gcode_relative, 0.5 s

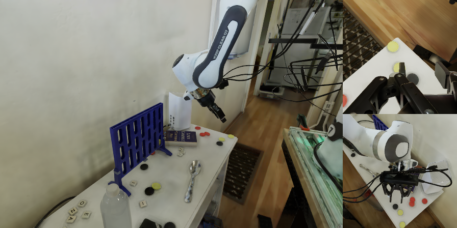R 371 -216 144, -53 -35 -77, -57 82 2, 48. Camera 326 569 503, 32 -85 -42, -93 -36 1

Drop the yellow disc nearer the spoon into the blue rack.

G91 G1 X-10.2 Y-20.9 Z-71.4 A-4.5 B5.4 C6.8 S49.4
